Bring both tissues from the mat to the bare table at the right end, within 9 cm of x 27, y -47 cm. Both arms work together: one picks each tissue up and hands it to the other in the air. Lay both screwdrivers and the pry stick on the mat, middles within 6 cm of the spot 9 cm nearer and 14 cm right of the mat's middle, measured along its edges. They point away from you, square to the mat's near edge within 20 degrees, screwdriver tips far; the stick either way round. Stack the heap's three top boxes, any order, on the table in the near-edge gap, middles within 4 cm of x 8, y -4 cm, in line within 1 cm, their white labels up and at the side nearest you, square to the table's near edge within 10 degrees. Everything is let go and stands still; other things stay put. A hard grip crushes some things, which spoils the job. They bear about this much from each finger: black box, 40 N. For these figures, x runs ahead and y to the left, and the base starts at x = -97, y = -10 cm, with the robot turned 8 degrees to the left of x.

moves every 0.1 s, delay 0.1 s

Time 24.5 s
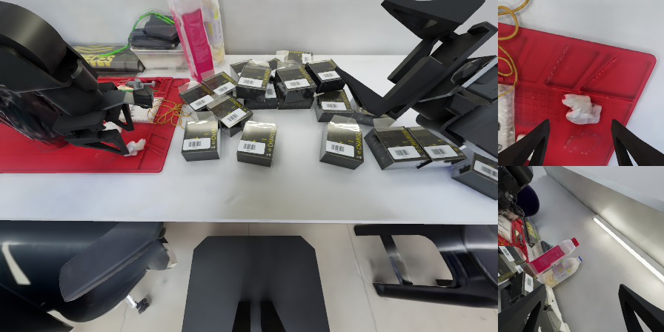C561 R530527311417474549546417533071e636520256 L430571303501600502518501402061e371498258

L500512498
L501511497
L500511498e499510504
L501511499e499511504
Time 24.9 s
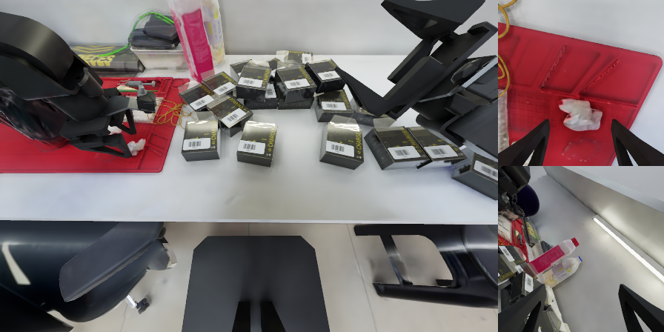C561 R530527311417474549546417533071e636520256 L430574302501600501518501402061e371499259

L501509500
L500508501
L499510500
L500510500
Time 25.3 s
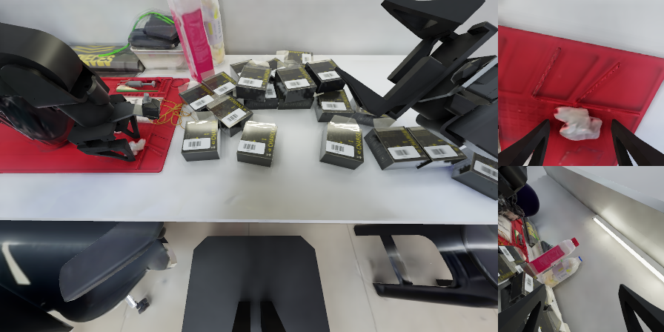C561 R530527311417474549546417533071e636520256 L430577302500600501518501402061e371501260

L500500500
L500500500500500500500
hold
hold
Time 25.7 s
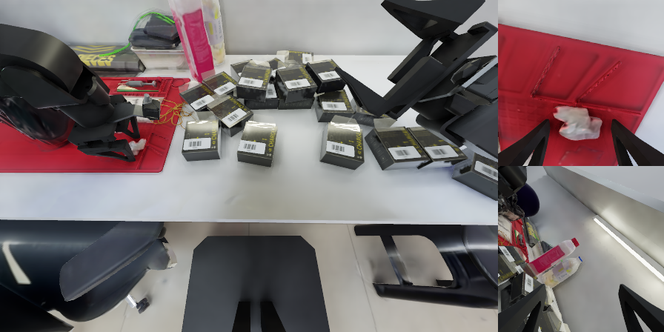C561 R530527311417474549546417533071e636520256 L430577302500600501517501402061e370502260

L500501500500500500495
L500501500500500500495
L500501500500500500494
L501501500500500500494
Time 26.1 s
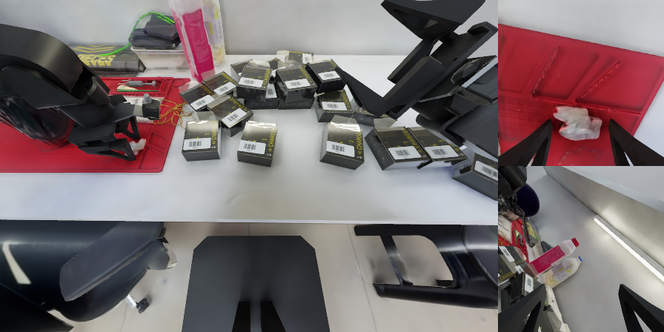C561 R530527311417474549546417533071e636520256 L430577302500600501518501402056e370502260

L500501500500500500494
L500501499500500500494
L500501499500500500494
L500501500500500500494
